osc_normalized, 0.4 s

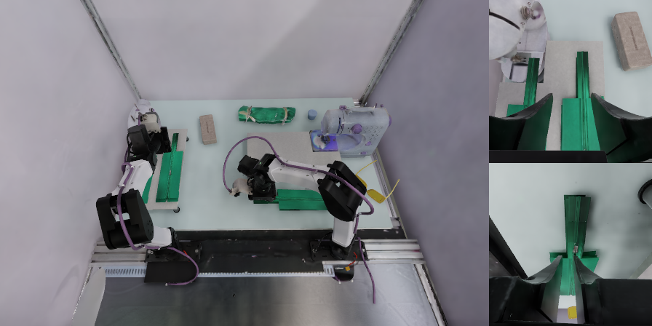R 196 -59 53, -1 4 -100, 100 1 -1, 16. L 403 376 156, 87 4 -49, 5 -100 0, 54. Camera -183 19 958, 51 2 -86, 0 -100 -2

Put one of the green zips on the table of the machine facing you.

[0.000, 0.000, 0.000, 0.000, 0.000, 0.000, 0.63, -0.278, 0.080, 0.152, -0.004, 0.162, -0.053, -0.24]
